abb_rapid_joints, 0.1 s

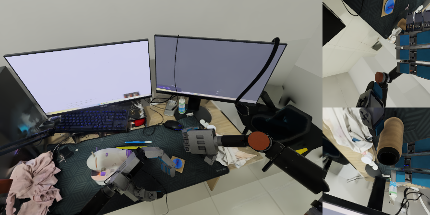R joints 139 -87 41 52 -102 41 -111, 597 -206 83, 66 -53 -53, -63 -78 -1, 31, tips -99 -61 139, -103 -117 138, -66 -115 124, -43 -136 124. L joints -115 -79 0 97 97 -48 15, 335 2 225, -34 -77 -54, 92 -40 -2, 52, tips -102 61 138, -107 128 140, -78 141 138, -49 152 132. Torso joints 525. Base. Camera 128 1 743, 75 1 -66, 0 -100 -1
T_ROB_R: MoveAbsJ [138.9,-87.5,41.5,51.9,-102.1,40.6,-111.3], vmax, fine, tool0;
T_ROB_R: g_MoveTo 31.1;
T_ROB_R: Set_thumb [-98.7,-60.9,139.0];
T_ROB_R: Set_index [-103.4,-117.4,138.5];
T_ROB_R: Set_middle [-65.9,-115.4,124.1];
T_ROB_R: Set_ring [-43.0,-135.9,124.0];
T_ROB_L: MoveAbsJ [-115.2,-79.2,0.4,97.0,96.6,-48.4,15.2], vmax, fine, tool0;
T_ROB_L: g_MoveTo 51.7;
T_ROB_L: Set_thumb [-102.0,61.4,138.1];
T_ROB_L: Set_index [-107.1,128.0,140.2];
T_ROB_L: Set_middle [-78.3,140.9,137.6];
T_ROB_L: Set_ring [-49.1,152.2,132.3];
Set_torso [524.9];
Set_base [0.0,0.0,0.0];

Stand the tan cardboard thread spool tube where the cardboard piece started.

T_ROB_R: MoveAbsJ [138.9,-87.9,41.5,51.0,-102.2,39.9,-111.3], vmax, fine, tool0;
T_ROB_R: g_MoveTo 29.4;
T_ROB_R: Set_index [-103.6,-117.6,138.6];
T_ROB_R: Set_middle [-65.5,-114.8,123.6];
T_ROB_R: Set_ring [-43.1,-136.1,124.2];
T_ROB_L: g_MoveTo 55.0;
T_ROB_L: Set_thumb [-102.3,61.7,137.9];
T_ROB_L: Set_index [-106.6,127.2,140.0];
T_ROB_L: Set_ring [-48.7,151.3,131.9];
Set_base [-0.1,0.1,0.0];
